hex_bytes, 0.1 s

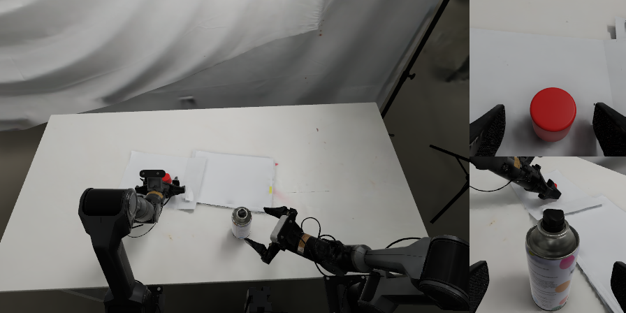R 63 799 274, -77 41 50, 54 0 84, 99. L -255 920 483, 1 61 80, 100 -1 0, 71. Camera 943, -1 84 54, 100 1 0

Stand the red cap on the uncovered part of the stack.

8088007D98008008000058018048058008008004C3
